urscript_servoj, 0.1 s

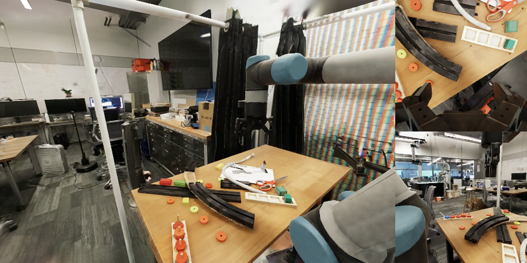R joints -204 -118 115 -87 -91 17, 321 2 310, -1 -1 -100, -66 -75 2, 85. Camera 29 543 512, 73 -64 -25, -67 -75 -3
servoj([-3.5601, -2.0544, 2.0095, -1.5157, -1.5800, 0.3020])
rq_move(0)

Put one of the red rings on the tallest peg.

servoj([-3.5447, -2.0522, 2.0149, -1.5232, -1.5798, 0.3174])
rq_move(111)
